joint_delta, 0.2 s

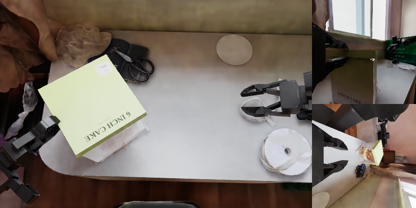R joints 58 -93 -47 -102 -62 -6 67, 400 -272 250, 8 88 -46, 100 -9 0, 39. L joints 38 41 44 -120 -27 -52 -16, 345 276 267, 70 -70 -9, -6 8 -100, 26. Camera 164 -3 992, 30 -1 -95, -2 -100 0

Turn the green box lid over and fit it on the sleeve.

R500500500500500500500501 L497499496505496497504474
